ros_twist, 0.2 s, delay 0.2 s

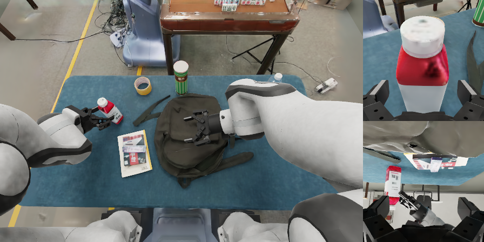R 382 -27 174, -2 89 -45, -100 -3 0, 85. L 490 355 117, 72 -38 -58, -47 -88 0, 85. Camera 130 -28 851, 40 3 -92, 1 -100 -2

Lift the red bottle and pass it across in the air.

right_twist: {linear: {x: 0.000, y: 0.000, z: 0.000}, angular: {x: 0.00, y: 0.00, z: 0.00}}
right_gripper: {position: 0.085}
left_twist: {linear: {x: 0.014, y: -0.010, z: -0.007}, angular: {x: 0.00, y: 0.00, z: 0.00}}
left_gripper: {position: 0.085}
